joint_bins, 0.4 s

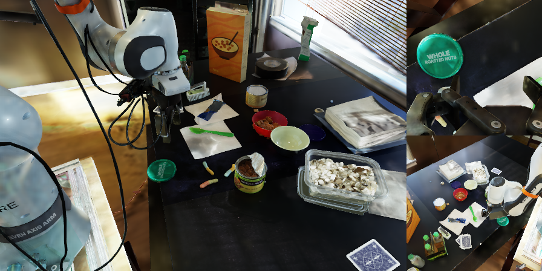R joints 33 3 -12 -158 -3 158 71, 360 141 81, -2 -2 -100, 71 70 -3, 88. Camera 148 -411 553, 39 66 -64, 85 -53 -3

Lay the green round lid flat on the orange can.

124 110 125 102 112 135 171 255
